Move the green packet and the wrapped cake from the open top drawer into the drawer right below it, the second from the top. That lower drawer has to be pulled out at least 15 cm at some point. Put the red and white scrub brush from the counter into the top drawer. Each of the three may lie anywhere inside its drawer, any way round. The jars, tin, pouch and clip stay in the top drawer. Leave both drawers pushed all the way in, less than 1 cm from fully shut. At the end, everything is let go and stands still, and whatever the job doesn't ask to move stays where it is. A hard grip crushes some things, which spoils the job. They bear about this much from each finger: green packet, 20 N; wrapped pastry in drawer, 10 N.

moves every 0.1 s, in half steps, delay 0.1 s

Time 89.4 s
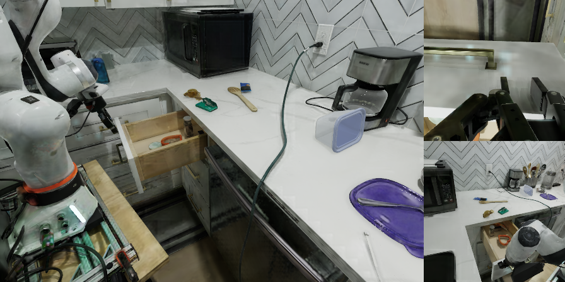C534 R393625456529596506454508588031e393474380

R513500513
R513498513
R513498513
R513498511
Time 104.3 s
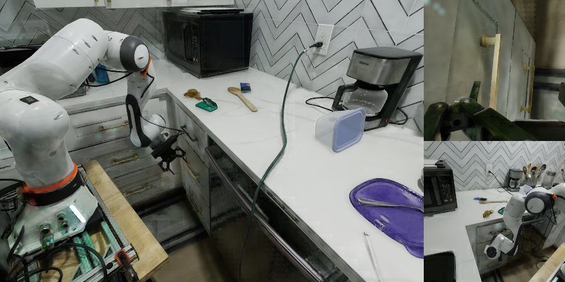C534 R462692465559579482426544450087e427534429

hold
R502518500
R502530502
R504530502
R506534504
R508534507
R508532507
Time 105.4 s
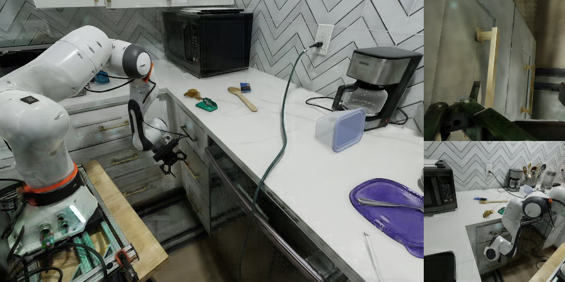C534 R463698466559579482426544450088e427539430

R515512509
R512512507
R506510504
R502510502
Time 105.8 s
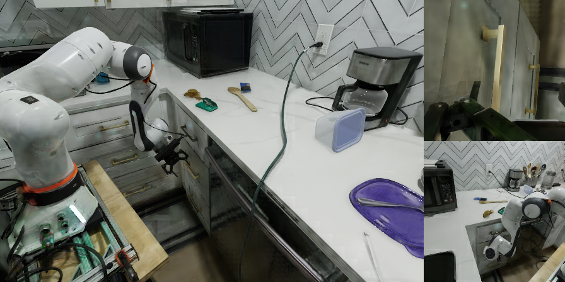C534 R465698468560578482426545450088e428541430

R500508500
R500508498
R500508498
R500508498
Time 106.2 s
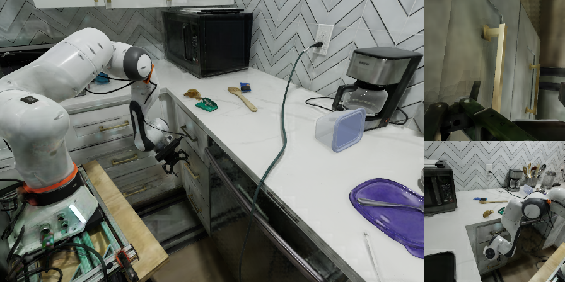C534 R465699468560578483426545450088e428541430

R500506498
R500504498
hold
hold
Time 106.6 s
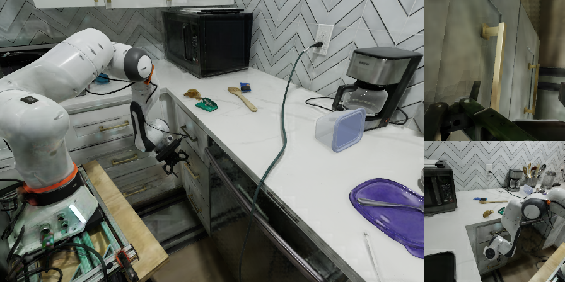C534 R465700468559579483426544449088e428542430

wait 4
R504512500
R510526503
R510542503
R508556501
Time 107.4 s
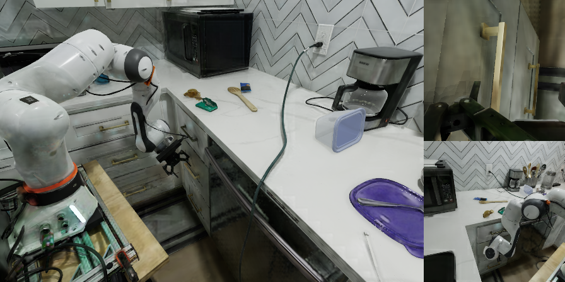C534 R466701468559579482426544449088e428543430

R506546500
R506532502
R494516500
R484504495
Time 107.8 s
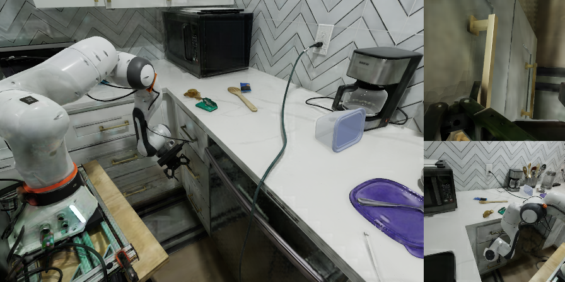C534 R466707467558579482425543450088e429548430

R457500479
R432498465500500500500
R424498463
R405498451498500502500
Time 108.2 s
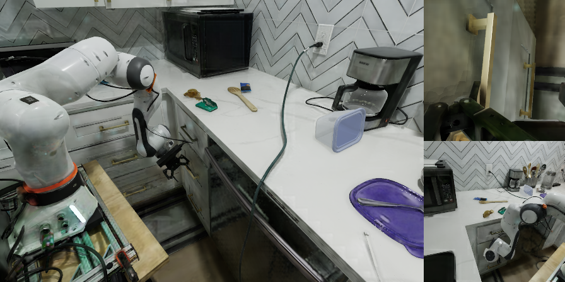C534 R464707466558579482425543450088e428548431

R394496445
R397496447
R392496444498498504500
R388496442
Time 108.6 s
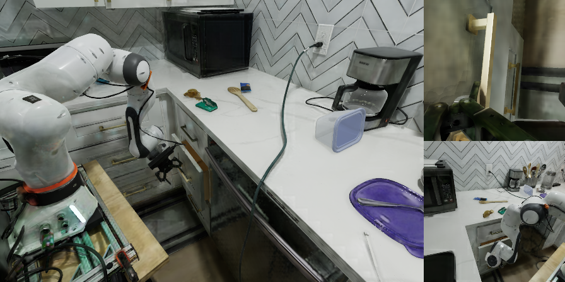C534 R455707461558579481425542450088e424546432

R399496449
R395494447500500504500
R394494445500500504500
R405494451
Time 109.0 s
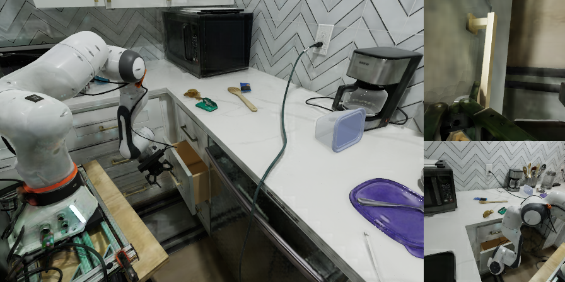C534 R443707455556580480424540449088e420544434

R401492449500498504500
R403492449
R409492452
R430492463
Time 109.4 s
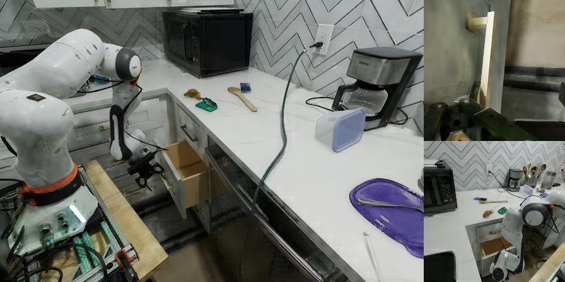C534 R431707449555581479423538449088e416542435

R438492468500498500500
R448492472
R456490473
R460490475
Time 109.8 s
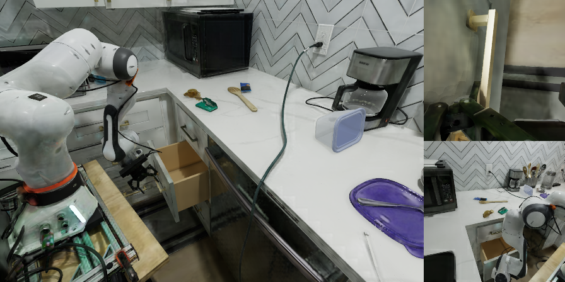C534 R424707445554582479423537448088e413542435

R463490477
R465490478
R465490478
R465490478
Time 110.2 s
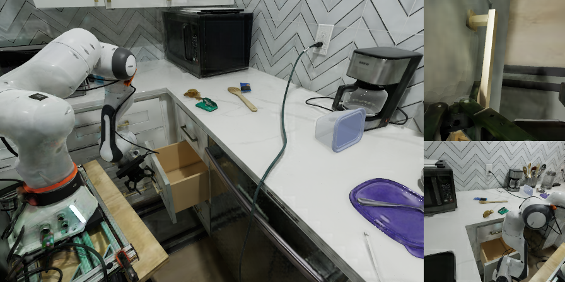C534 R421707444553582479423537448088e412542436

R465490478
R467490480
R473490482
R477488484
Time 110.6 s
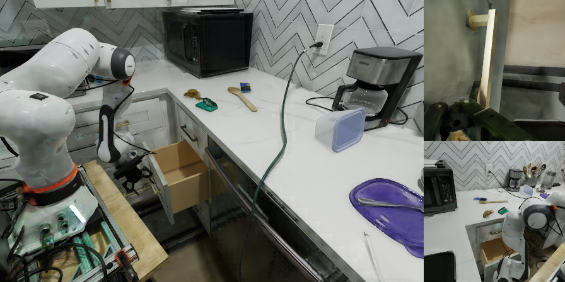C534 R418707442554582479423537448088e411542436

R481488487
R485488489
R485490489
R485490489
R487488489
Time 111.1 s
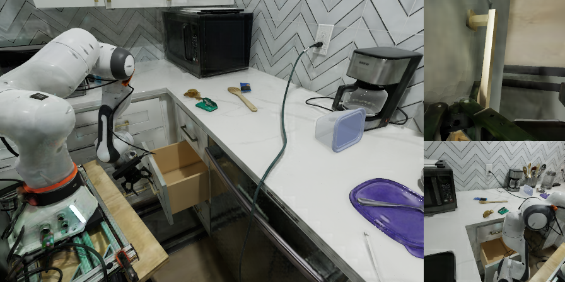C534 R417707442553582479423537448088e410542436

R491488491
R496490494
R504490498
R508492501
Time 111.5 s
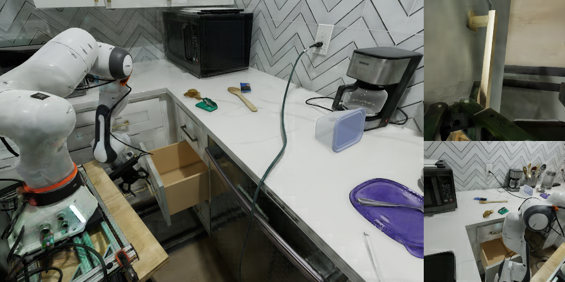C534 R415707440554581479424538448088e408541436

R508496501
R510498503
R510500505
R510502507
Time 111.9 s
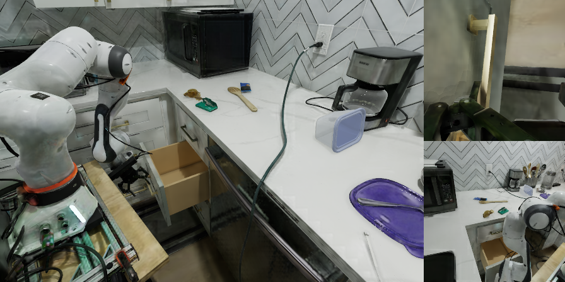C534 R415706440555581479424538448088e408540436

R510502505
R508502505
R508504505
R506504504
R502504504
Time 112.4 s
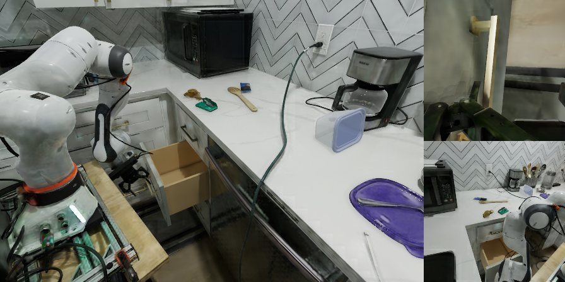C534 R415706440555581479423538448088e409540436

R500504504
R498504504
R498504502
R498504502
R498504500
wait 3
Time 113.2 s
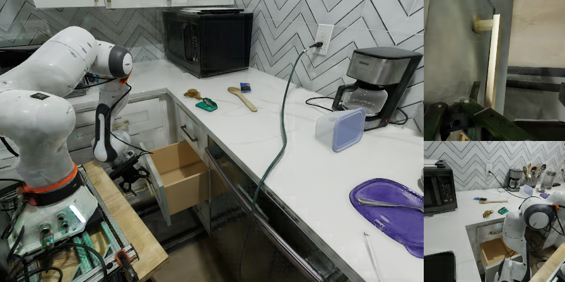C534 R416706441555581479423538448088e409540436

hold
hold
hold
hold
hold
